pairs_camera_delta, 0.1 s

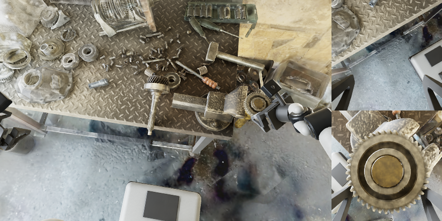R 335 4 829, -29 -3 96, 80 -55 23, 89. L -456 40 743, 32 -7 95, 77 60 -21, 88. Camera 1000, 0 -34 -94

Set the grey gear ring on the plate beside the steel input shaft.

R: position x=-7 y=-10 z=+4 rotation rx=-0.2 ry=+0.3 rz=+0.7 grip=+1 | L: position x=+0 y=+0 z=+0 rotation rx=+0.0 ry=+0.0 rz=+0.1 grip=+2
